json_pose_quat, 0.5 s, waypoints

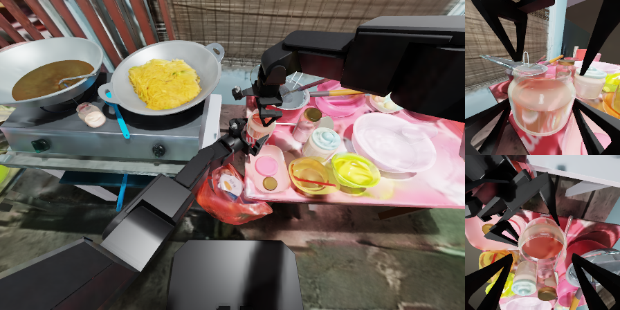R 640 -81 56, 1 0 -100, 99 12 1, 96. L 626 -67 -11, 65 -76 -1, -76 -65 1, 97. Base. Camera 218 27 491, 51 -1 -86, 0 -100 1
{"right": {"position": [0.640, -0.081, 0.056], "rotation": [0.003, 0.665, 0.747, 0.003], "gripper": 0.096}, "left": {"position": [0.626, -0.067, -0.011], "rotation": [0.297, 0.645, -0.295, 0.639], "gripper": 0.097}, "base": [0.000, 0.000, 0.000]}

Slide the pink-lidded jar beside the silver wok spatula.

{"right": {"position": [0.640, -0.081, 0.045], "rotation": [0.001, 0.667, 0.745, 0.002], "gripper": 0.097}, "left": {"gripper": 0.075}}
